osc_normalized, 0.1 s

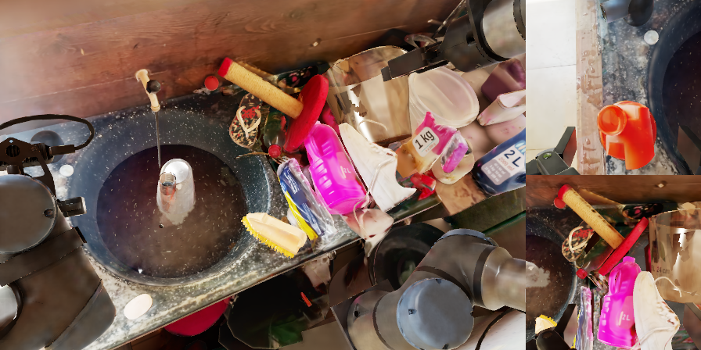R 371 -361 575, 45 -2 -89, -1 -100 2, 88. L 424 261 336, 42 12 -90, -5 -99 -16, 87. Camera 105 131 982, 35 -37 -86, -42 -88 21

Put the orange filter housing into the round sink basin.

[0.000, 0.000, 0.000, 0.000, 0.000, 0.000, -1.00, 0.000, 0.002, 0.002, 0.000, 0.000, 0.000, -1.00]
